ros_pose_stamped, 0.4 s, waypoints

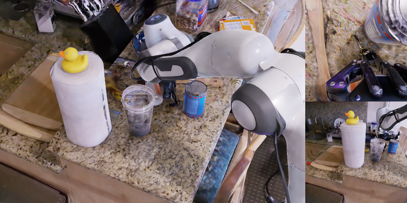R 598 39 16, -12 -16 -98, -81 58 0, 27. Camera -179 526 983, 61 -32 -73, -46 -89 0
pose: {position: {x: 0.5978, y: 0.0387, z: 0.0163}, orientation: {x: 0.454, y: -0.886, z: 0.044, w: 0.087}}
gripper: {position: 0.0273}

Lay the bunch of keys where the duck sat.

pose: {position: {x: 0.6107, y: 0.0298, z: 0.1428}, orientation: {x: 0.465, y: -0.880, z: 0.045, w: 0.084}}
gripper: {position: 0.0003}
